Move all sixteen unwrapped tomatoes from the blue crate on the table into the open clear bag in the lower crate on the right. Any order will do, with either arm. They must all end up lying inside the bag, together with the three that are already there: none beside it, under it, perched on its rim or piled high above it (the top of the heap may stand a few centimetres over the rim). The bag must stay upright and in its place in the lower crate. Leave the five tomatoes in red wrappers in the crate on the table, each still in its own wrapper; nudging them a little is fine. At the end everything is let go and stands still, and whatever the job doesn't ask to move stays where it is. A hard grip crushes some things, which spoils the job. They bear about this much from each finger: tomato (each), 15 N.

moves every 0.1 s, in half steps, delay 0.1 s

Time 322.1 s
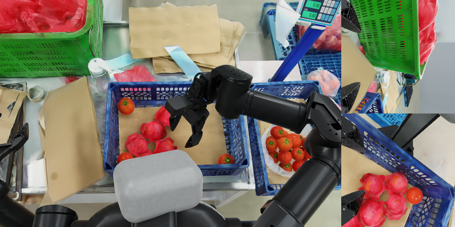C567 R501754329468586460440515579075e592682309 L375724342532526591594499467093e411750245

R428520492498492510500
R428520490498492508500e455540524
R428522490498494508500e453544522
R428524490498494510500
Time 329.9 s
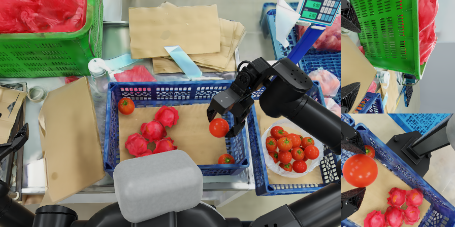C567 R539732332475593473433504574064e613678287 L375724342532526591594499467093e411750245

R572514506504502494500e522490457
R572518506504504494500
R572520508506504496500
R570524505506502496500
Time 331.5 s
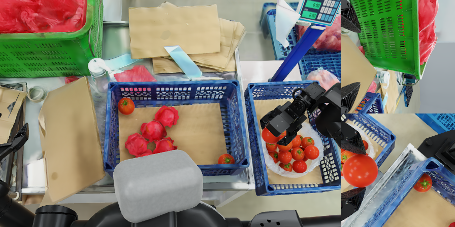C567 R589759335487598489436500577064e621679264 L375724342532526591594499467093e411750245

R550554494504502496500
R548556494
R546558494502502496500
R544560494502502496500
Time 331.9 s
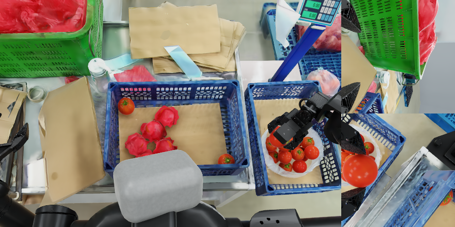C567 R599771334489599492437499577064e621680263 L375724342532526591594499467093e411750245

R540560494502502496500
R540562494502502496500
R536562494502500498500
R534564494502502498500
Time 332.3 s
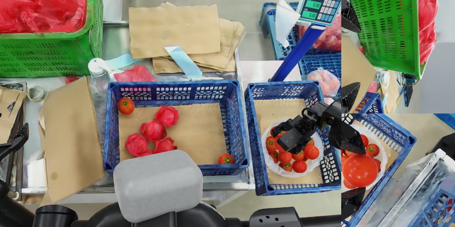C567 R606783334491599495437498577064e621682265 L375724342532526591594499467093e411750245

R534564494502502496500
R528566491502500496500
R524568493502500498500
R520570493
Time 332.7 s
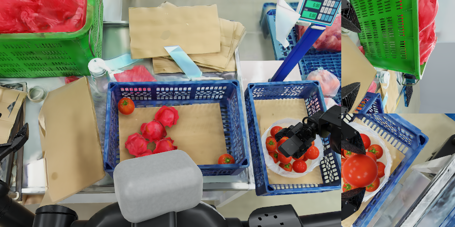C567 R612796334493600498437497578064e620685268 L375724342532526591594499467093e411750245

R518568493
R510542493
R504538494e494522506
R500540500
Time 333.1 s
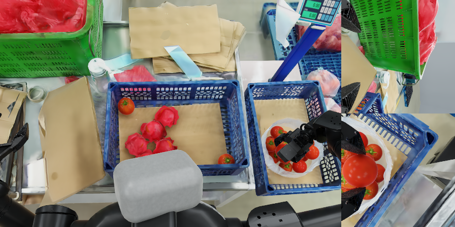C567 R615806333493600497437498578064e618689272 L375724342532526591594499467093e411750245

R496540498
R500528498
R502522500
R500522498
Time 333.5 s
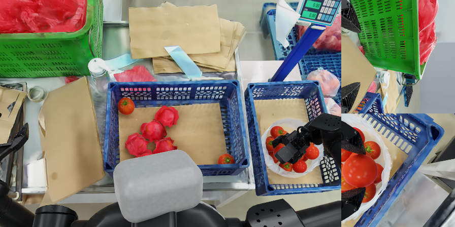C567 R614813333493600497437498578064e617693274 L375724342532526591594499467093e411750245

R500518498
R500516498
R500514500
R500516500
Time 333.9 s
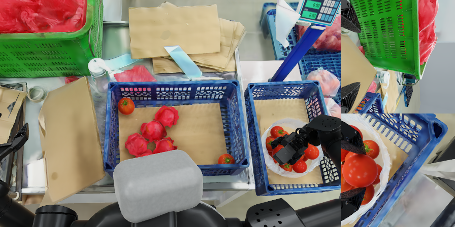C567 R614816333493600497437498578064e616695275 L375724342532526591594499467093e411750245

R500514500
R500508498
hold
hold
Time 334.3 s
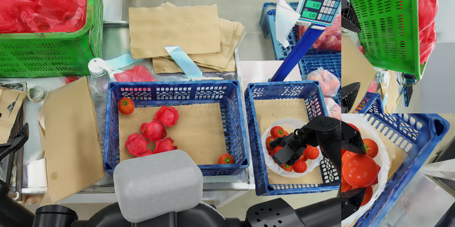C567 R614818332493600497437498578064e615696276 L375724342532526591594499467093e411750245

hold
R502500500500502498514
R502500500500500498510
R498496498500500500507
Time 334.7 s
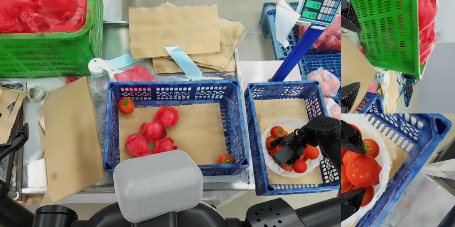C567 R614818333494600497438498578072e615696276 L375724342532526591594499467093e411750245

R500494498
R500484500
R500472502
R502448508
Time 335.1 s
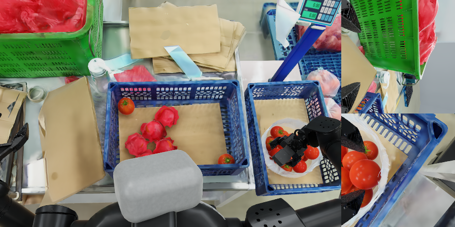C567 R615815331494600497438499578073e616694274 L375724342532526591594499467093e411750245

R504432510
R511414523
R520404531
R520408537
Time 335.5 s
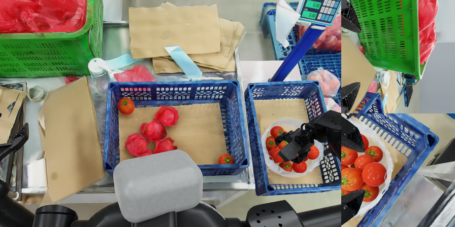C567 R617800333494600496437499578073e619689271 L375724342532526591594499467093e411750245

R516418535
R505436524
R499450518
R496474508
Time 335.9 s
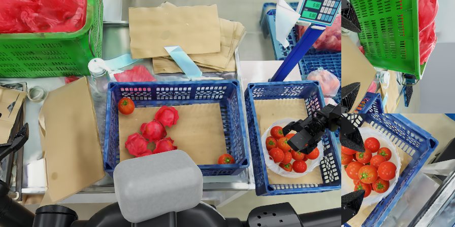C567 R618787338494600497438499578073e619685270 L375724342532526591594499467093e411750245

R498488506
hold
hold
hold
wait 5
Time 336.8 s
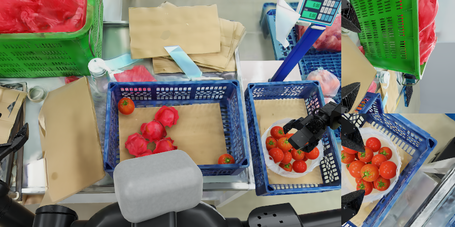C567 R618785338494600497438498578073e620684268 L375724342532526591594499467093e411750245

R496486502500500500509
R492470502500500500509
R484448507504498502507
R476434509
R461420512506498504500
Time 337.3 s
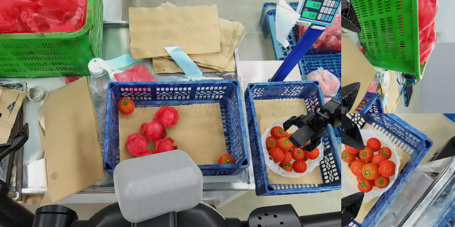C567 R615776339493600498438498578082e621682266 L375724342532526591594499467093e411750245

R445410513508496506500
R433414517510496504500
R421422518510496504500
R421440514508496504500
